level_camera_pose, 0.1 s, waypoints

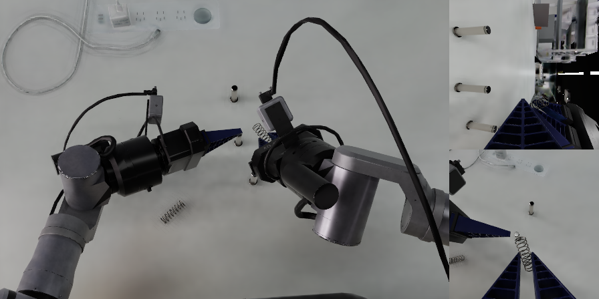R 72 992 320, -36 75 56, 86 2 52, 18. L 20 1009 338, 88 21 43, 20 -98 6, 0. Camera 1125, 0 96 29, 100 0 0
R518748330464575556586502552018 L505752334588521543520402506000

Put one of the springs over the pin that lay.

R518748330464574556585501553014 L506752335588521543521402506000
